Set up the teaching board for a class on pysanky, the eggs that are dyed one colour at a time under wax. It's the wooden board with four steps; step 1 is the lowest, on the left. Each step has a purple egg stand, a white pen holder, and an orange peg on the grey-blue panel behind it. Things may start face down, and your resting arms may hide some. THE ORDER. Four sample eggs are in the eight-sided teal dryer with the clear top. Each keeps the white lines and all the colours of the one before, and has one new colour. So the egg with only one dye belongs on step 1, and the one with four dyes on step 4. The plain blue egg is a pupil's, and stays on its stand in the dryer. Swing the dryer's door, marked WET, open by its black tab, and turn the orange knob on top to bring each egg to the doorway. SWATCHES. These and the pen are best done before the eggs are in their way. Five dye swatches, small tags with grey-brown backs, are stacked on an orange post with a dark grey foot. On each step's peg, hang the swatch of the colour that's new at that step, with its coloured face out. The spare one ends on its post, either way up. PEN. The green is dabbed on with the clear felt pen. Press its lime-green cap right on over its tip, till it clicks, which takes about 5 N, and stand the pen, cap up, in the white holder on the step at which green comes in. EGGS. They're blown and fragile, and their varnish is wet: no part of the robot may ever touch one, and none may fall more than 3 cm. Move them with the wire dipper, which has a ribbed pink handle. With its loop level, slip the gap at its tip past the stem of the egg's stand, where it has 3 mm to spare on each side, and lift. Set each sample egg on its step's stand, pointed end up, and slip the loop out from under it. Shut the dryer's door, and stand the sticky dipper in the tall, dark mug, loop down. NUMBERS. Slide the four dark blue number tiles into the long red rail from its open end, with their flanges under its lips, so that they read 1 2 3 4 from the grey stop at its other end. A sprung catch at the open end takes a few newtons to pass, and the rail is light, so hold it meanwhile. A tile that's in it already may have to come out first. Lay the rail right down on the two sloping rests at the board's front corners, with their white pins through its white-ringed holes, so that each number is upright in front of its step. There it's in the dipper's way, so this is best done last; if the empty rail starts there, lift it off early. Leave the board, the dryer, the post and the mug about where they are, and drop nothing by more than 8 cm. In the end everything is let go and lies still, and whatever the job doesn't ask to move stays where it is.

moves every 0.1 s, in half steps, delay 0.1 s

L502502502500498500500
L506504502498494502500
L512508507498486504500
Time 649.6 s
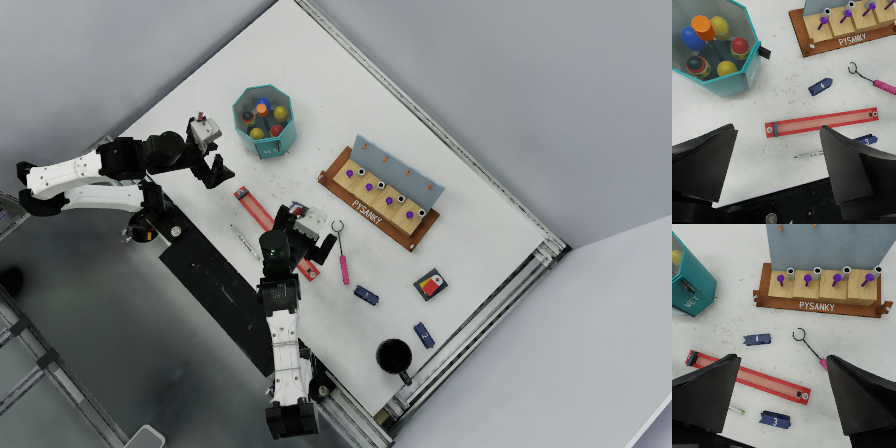C577 R488816320545549575584504446089 L433814364573557537555482419090

L519514513496478506500
L527518517494468508500
L533514524492458506500
L539510528492448506487
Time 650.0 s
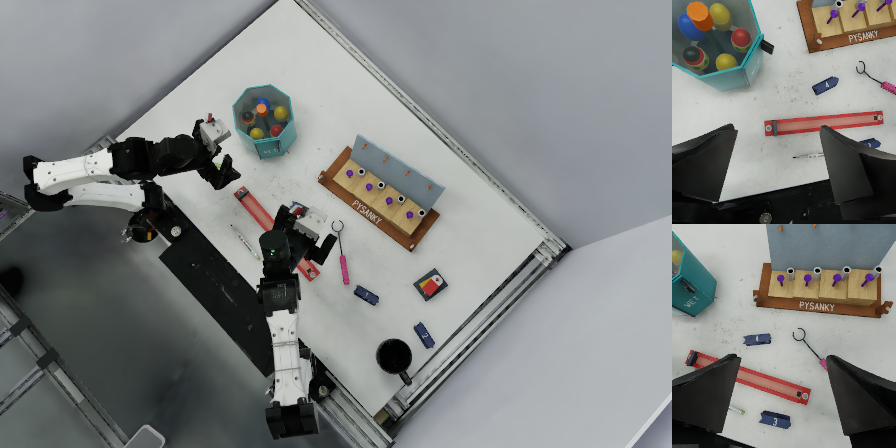C577 R488816320545549575584504446089 L436819365567563540562483423090

L542508532492442506487
L542512534492438506476
L540510536494436506485
L536512536494436506475
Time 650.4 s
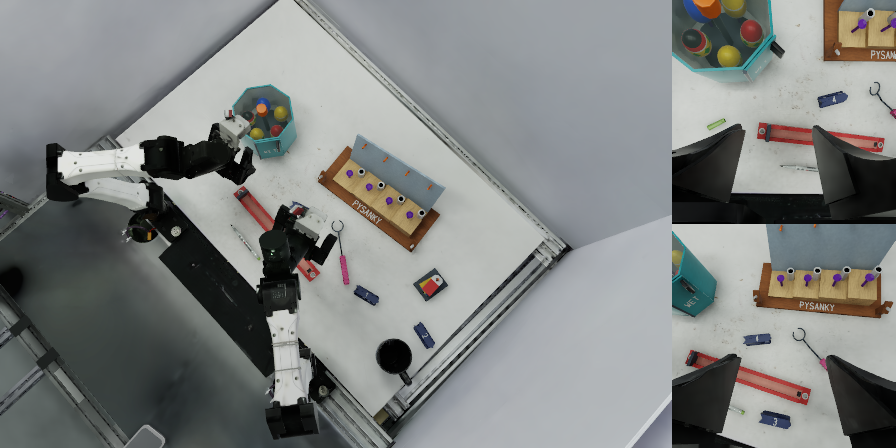C577 R488816320545549575584504446089 L444825367550571549579485441068

L536514534494436508485
L532518534494436508475
L530518534495436510485
L528520533495436512481
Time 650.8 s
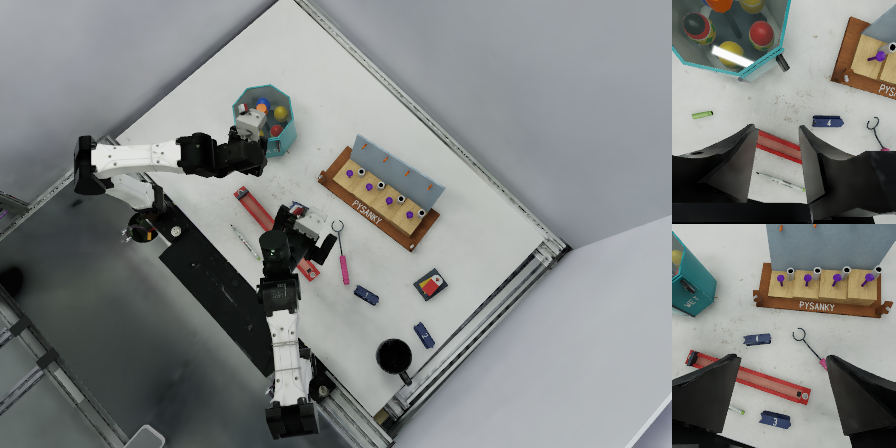C577 R488816320545549575584504446089 L451829371531577556593488465040

L526520533495436514490
L520524535495438514493
L510526537497442516500
L492516534501454514500
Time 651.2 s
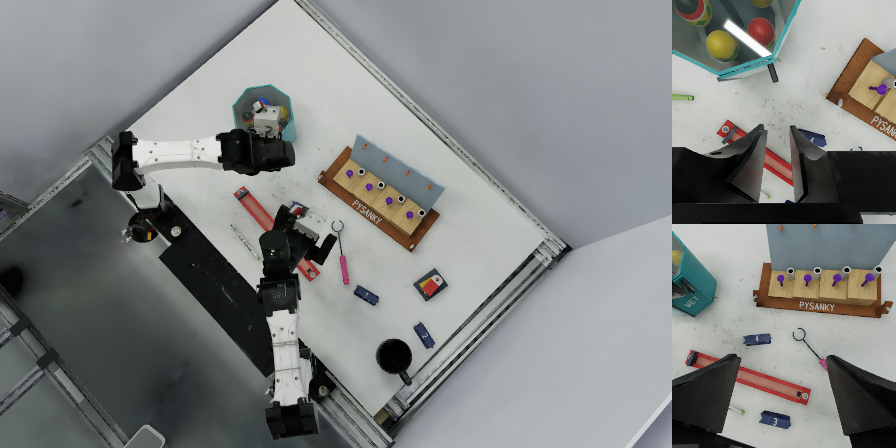C577 R488816320545549575584504446089 L460834373512582556599492491026

L486512529503464512500
L485508527503470510500
L491508528503474510500
L491506526504480508500
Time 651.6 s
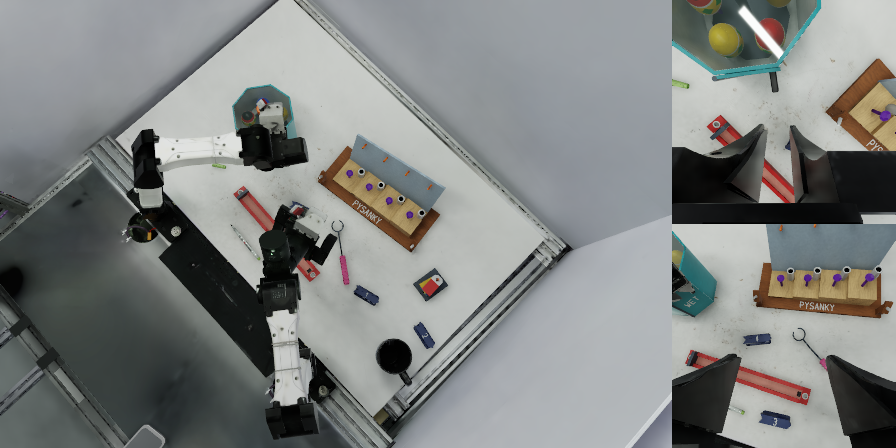C577 R488816320545549575584504446089 L462838375500583555600495508026

L487508521503484510500
L483506519504488508500
L487506519504488508500
L489506519504490508500
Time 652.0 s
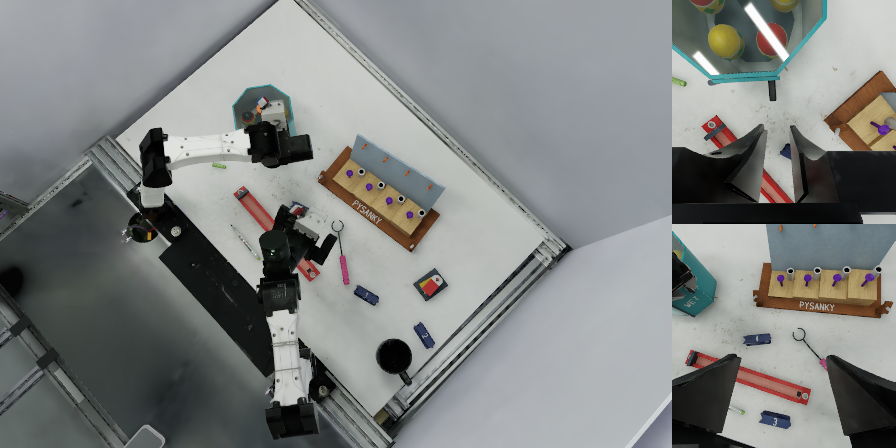C577 R488816320545549575584504446089 L462840377495584554599497514026

L489508519504492508500
L487508519504494506500
L485502515504496504500
L487500513504496504500
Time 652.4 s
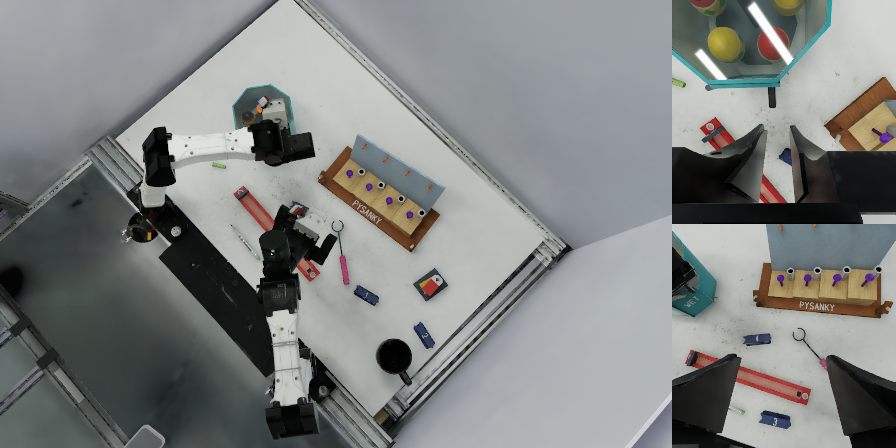C577 R488816320545549575584504446089 L462841379493584554599498517026

L486502509504496506500
L486500507504498506500
L486500509504498506500
L486500509504498506500
L486500507504498506500
L488500507504498506500
L490500505504498504500
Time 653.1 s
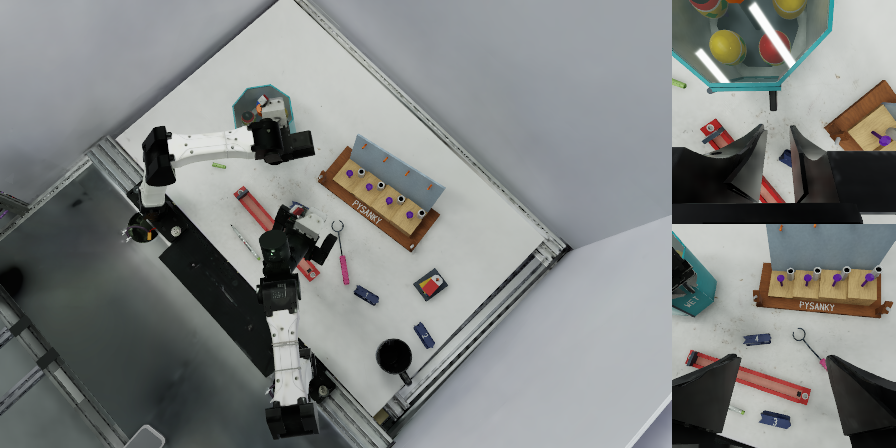C577 R488816320545549575584504446089 L462841380492584554598498517026

L492500506504498504500
L494502504
L496502502
L498502502
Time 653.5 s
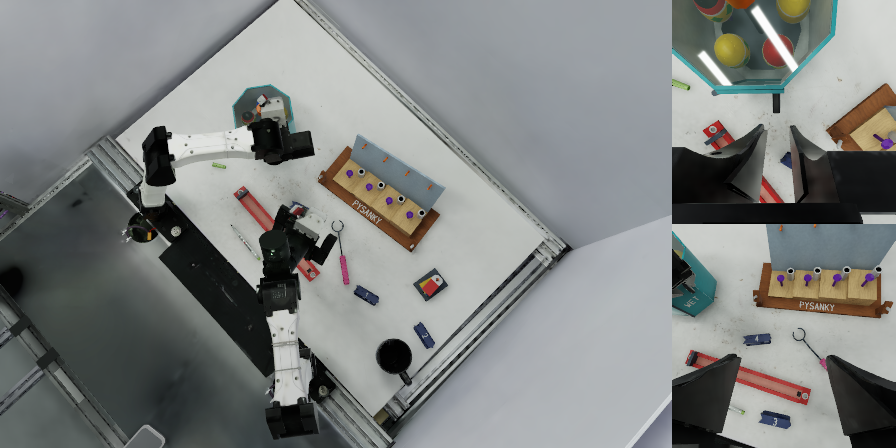C577 R488816320545549575584504446089 L461841380491583555598499518026

hold
hold
hold
hold
hold
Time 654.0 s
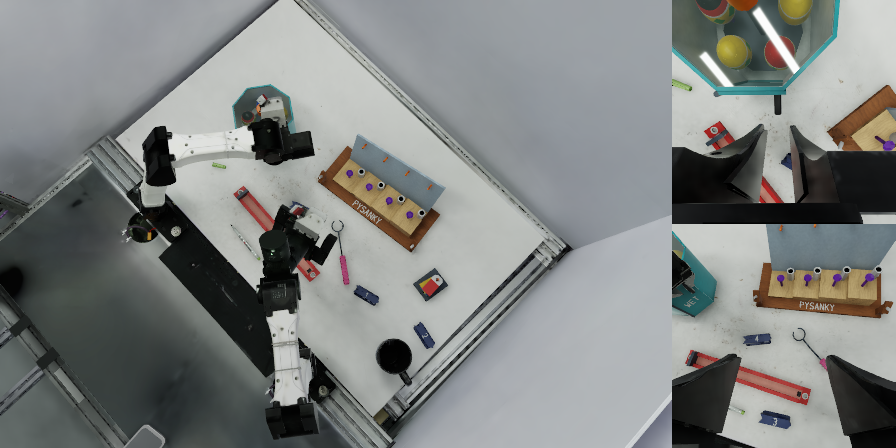C577 R488816320545549575584504446089 L461841380490583556598500518026

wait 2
L500502502
L500504502
L500512508
L501516512
L503520516
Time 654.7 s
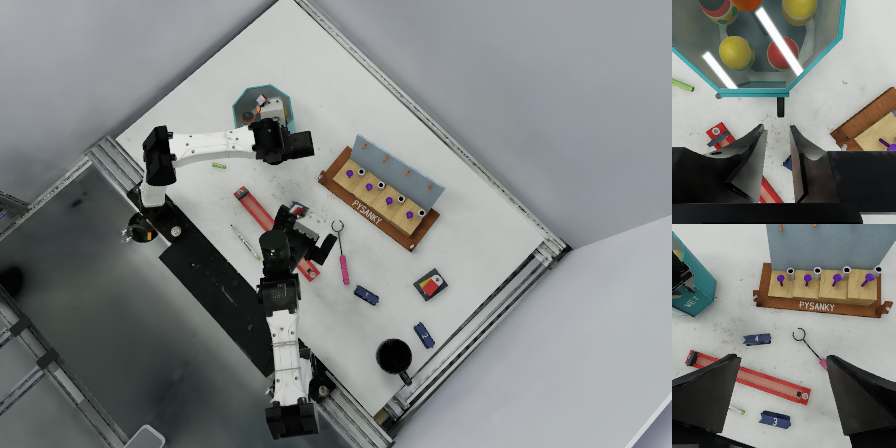C577 R488816320545549575584504446089 L460843381488583555598502519026

L507518516
L511516515500502494500
L513508511500504494500
L513506511500504494500
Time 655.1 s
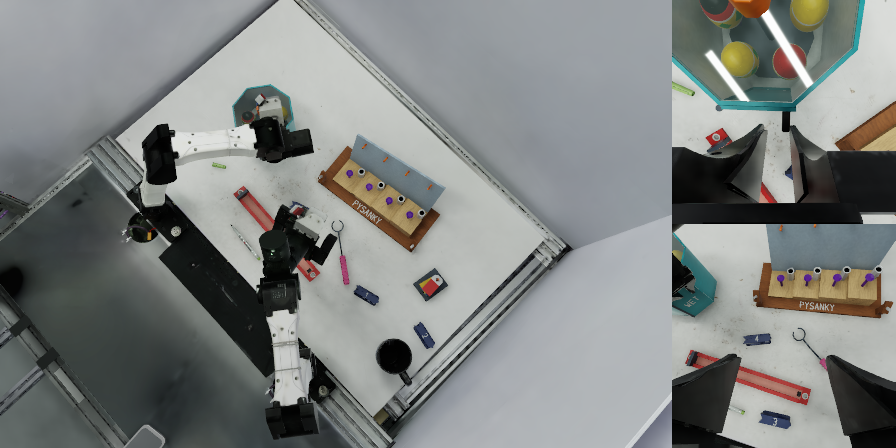C577 R488816320545549575584504446089 L458846383486583555598502521026

L513506511500504494500
L511510511500504494500
L512508509500504496500
L512508507500506496500
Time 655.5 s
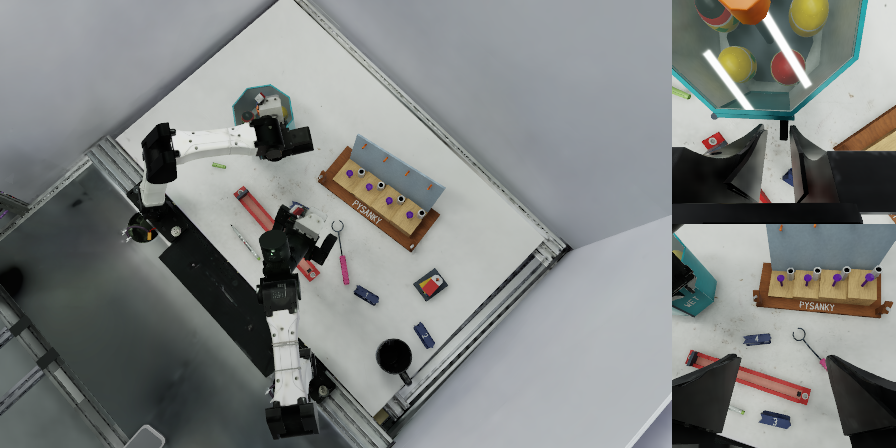C577 R488816320545549575584504446089 L458848385486583555597502522026

L514502505500506494500
L512502503500506496500
L512498503500506496500
L512494501500506496500
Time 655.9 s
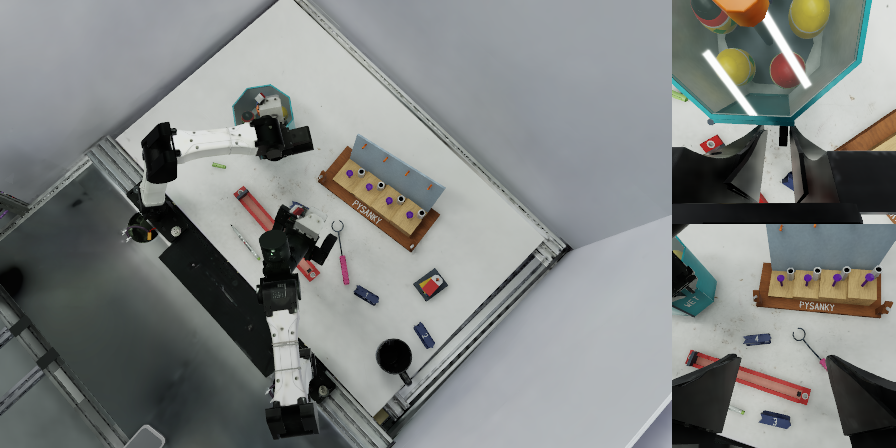C577 R488816320545549575584504446089 L458849385486583555598501522026

L512494501500506496500
L510494501500506496500
L510494501500504496500
L508496500
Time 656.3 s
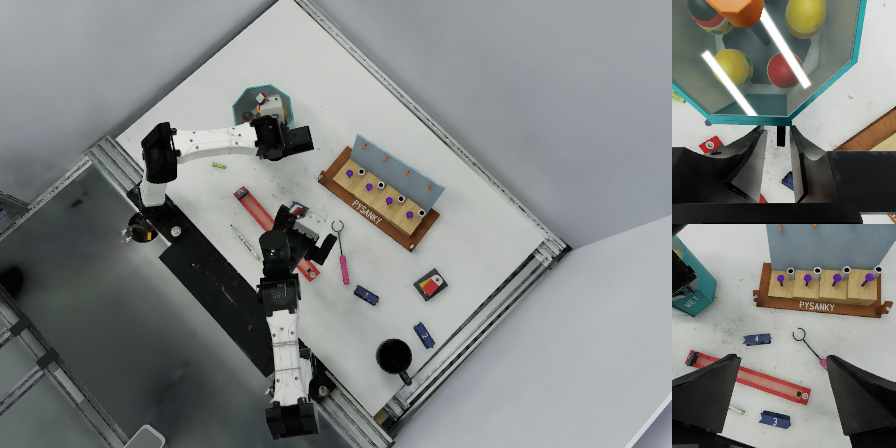C577 R488816320545549575584504446089 L459849386488583555598501521026

L504496498
L502496498
L500496498
L500496498
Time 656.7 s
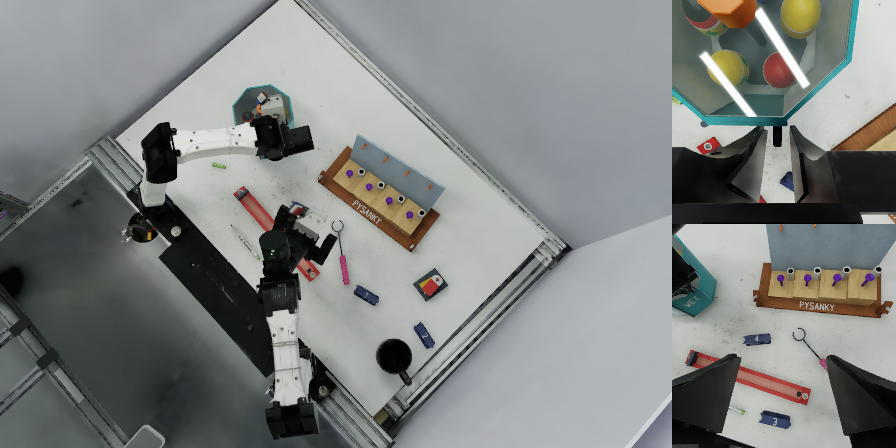C577 R488816320545549575584504446089 L460849386489583555598500520026

L500496498
L500496498
L500496498
L500496498
L500496498
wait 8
L500498500500500498474
L500498500500500498474
L500500500498500500484
L500500498498500500493
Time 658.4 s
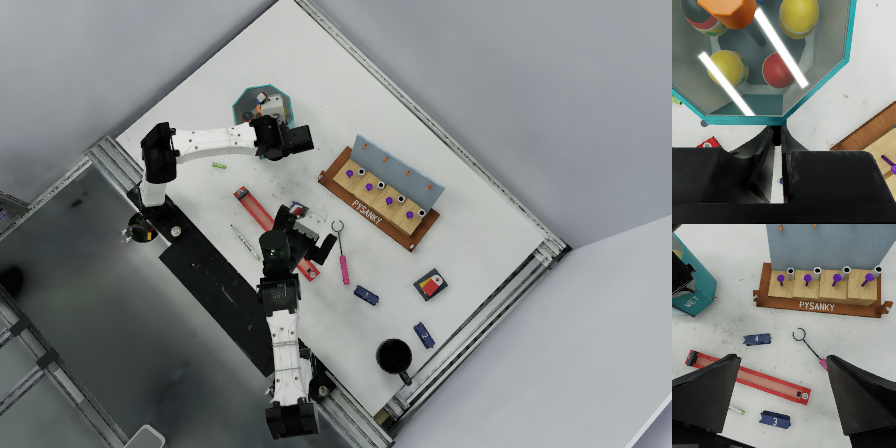C577 R488816320545549575584504446089 L460849386489583555598499520008

L498500498500500500492
L500500500500500500492
L500500498500504500492
L500500496500506500492
L498500492500514500492
L497500488500522500492
L497500484500532502492
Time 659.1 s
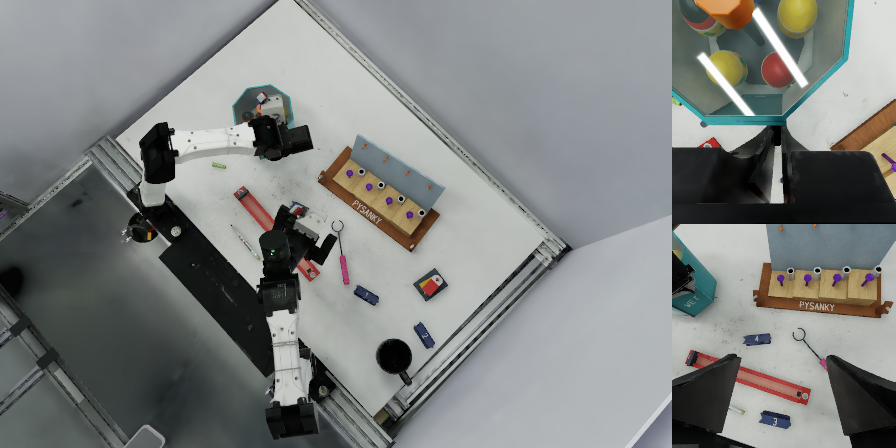C577 R488816320545549575584504446089 L460849386490583555598499518008

L499500480500540502492
L501500476502548502492
L499500474502556502492
L499500472502560502492
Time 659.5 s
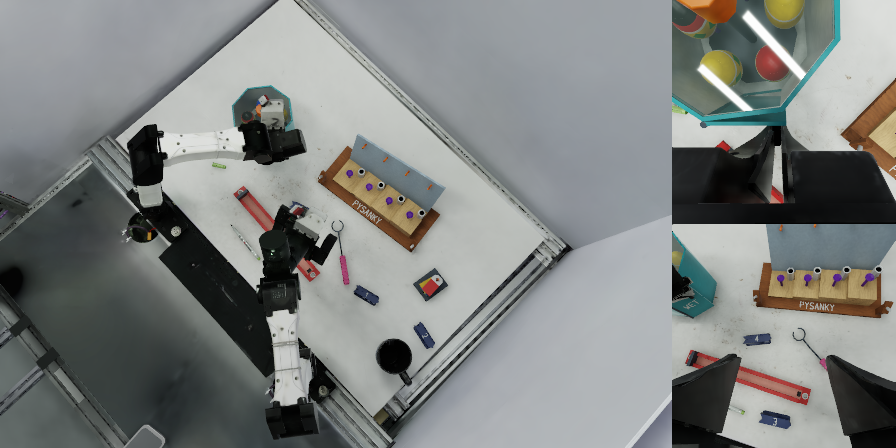C577 R488816320545549575584504446089 L459849383501583556600499499008

L499500472502562502492
L499500474502562500492
L499500474502564500492
L497502476502564500492
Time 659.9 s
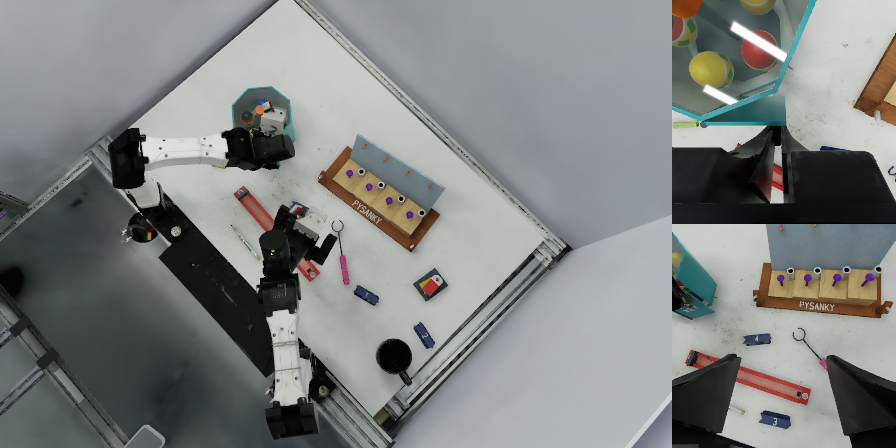C577 R488816320545549575584504446089 L457849379516583553596499472008

L499500476502564500492
L501500480504564500492
L499502478502566500492
L497502480502566498492
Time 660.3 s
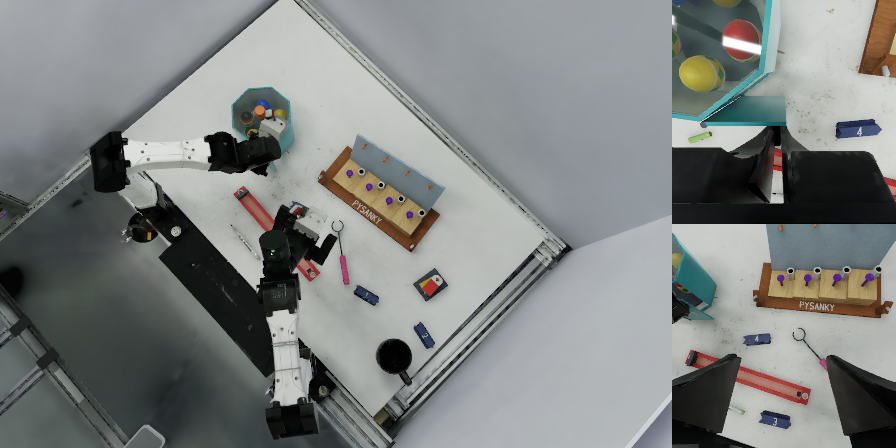C577 R488816320545549575584504446089 L454849375530583546584499446008

L497502480502568498492
L495502484502568498492
L495502486502566498492
L493502488502566498492
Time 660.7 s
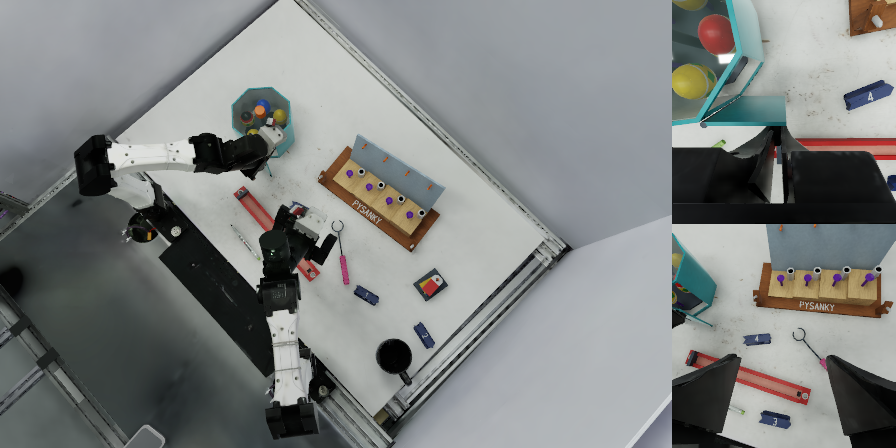C577 R488816320545549575584504446089 L451849372542584535565499424008

L493502490502566498492
L490502491502566496492
L490502493502566496492
L490502497502566496492
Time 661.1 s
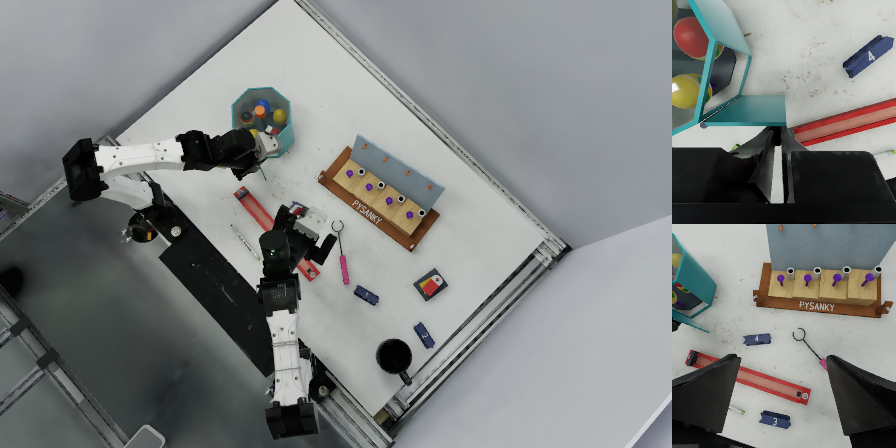C577 R488816320545549575584504446089 L447849370550584521540499408008

L490502499500566496492
L490502503500566496492
L488502503502566494492
L488504505502566494492
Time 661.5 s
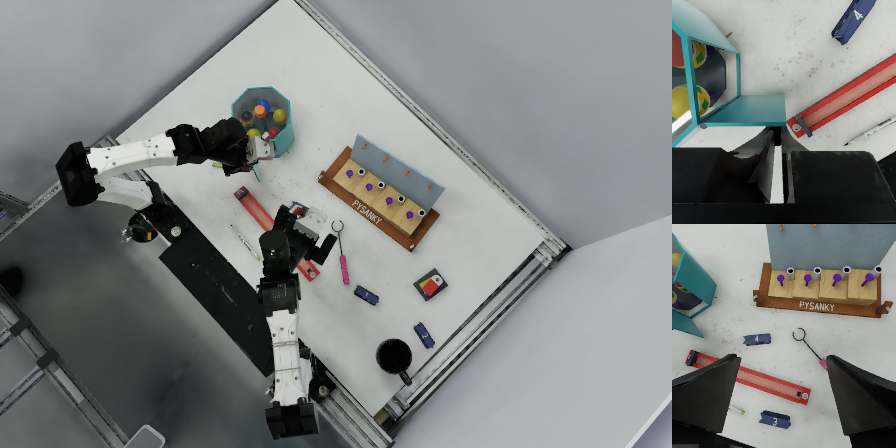C577 R488816320545549575584504446089 L443848369554584505512498401008

L492504508502564494492
L498504508502550494492
L503502510500544494492
L505500510500542494492
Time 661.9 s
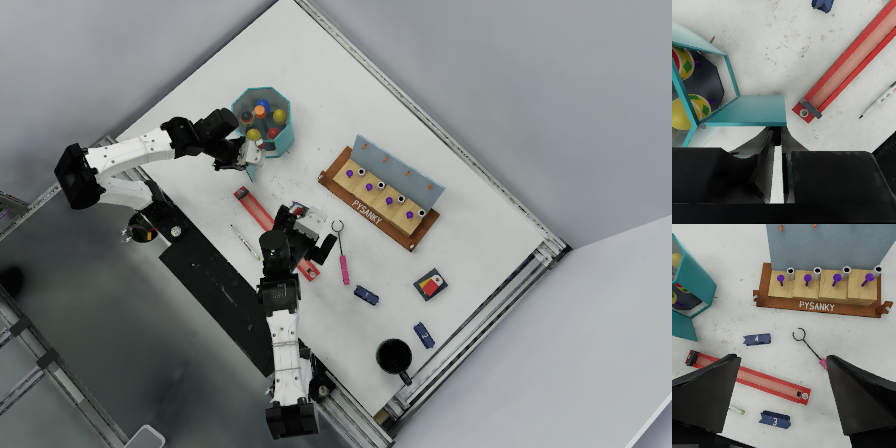C577 R488816320545549575584504446089 L439849369553584491486499401008

L507500510498538494492
L507500510498536496492
L509500511498534496492
L512500509496530496492
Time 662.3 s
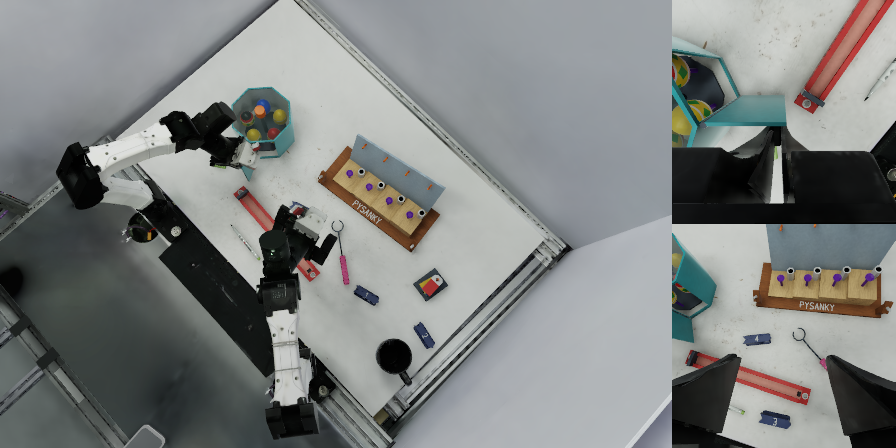C577 R488816320545549575584504446089 L437849370551584483471499404008

L514500509496524494492
L518500507496518494492
L520500505496512494492
L522500505496508494492
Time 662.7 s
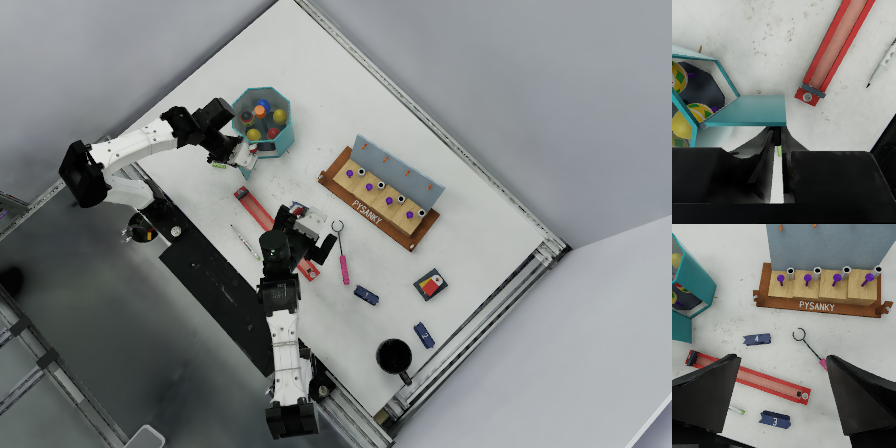C577 R488816320545549575584504446089 L436849370550584479462499408008

L522500503496506494492
L522500503496506494492
L522500503496506494492
L522500503496504494492
